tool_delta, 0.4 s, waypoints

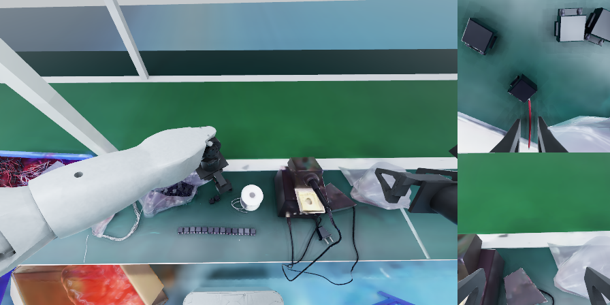R 382 348 168, 1 56 83, 100 1 -2, 89. L -60 587 272, 0 100 -1, -85 -1 -52, 15. Camera 605, 0 84 54, 100 0 0

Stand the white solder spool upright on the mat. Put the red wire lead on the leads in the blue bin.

R500499499500500499501 L499500505500500500485
